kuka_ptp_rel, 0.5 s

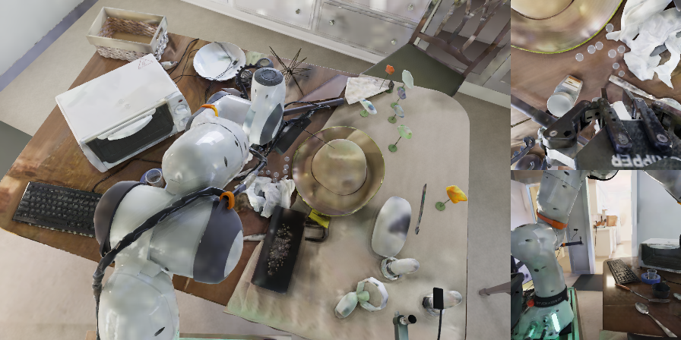R joints -15 30 -4 -100 2 132 -73, 634 -215 115, 2 -1 -100, -79 62 -2, 30. Camera 82 -193 1038, 46 1 -89, 3 -100 0

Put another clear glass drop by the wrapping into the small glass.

PTP_REL {A1 -2.91, A2 6.87, A3 -0.12, A4 7.11, A5 0.76, A6 -0.21, A7 -2.50}
GRIP(29.6)
